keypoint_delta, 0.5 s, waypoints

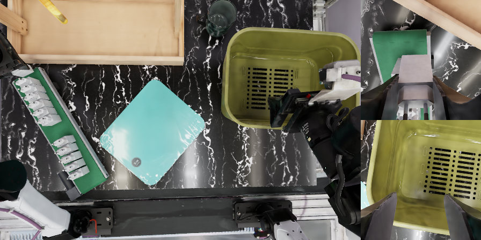R 253 459 55, -8 62 78, 99 0 10, 57. L -440 609 157, -20 95 25, 88 6 47, 36. Camera 741, 4 100 1, 100 -4 0

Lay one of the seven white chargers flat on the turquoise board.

R500500500505501500496501499 L743565427397413581422386594
